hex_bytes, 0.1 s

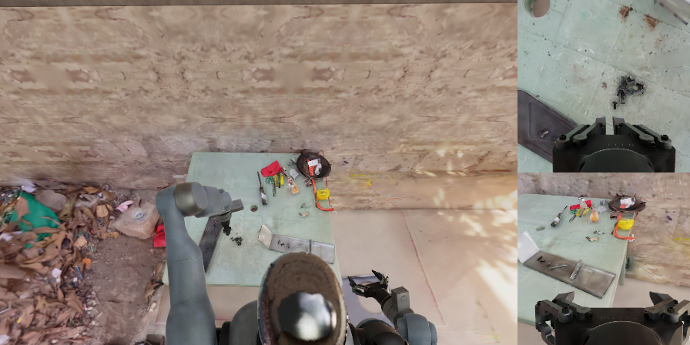R 386 1080 372, -22 59 78, 97 4 24, 103. L -167 1211 612, -1 100 2, 36 2 -93, 11. Camera 1256, -1 77 64, 100 1 0

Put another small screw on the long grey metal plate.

80080080080080080000081F8168087FC7F982EE6A
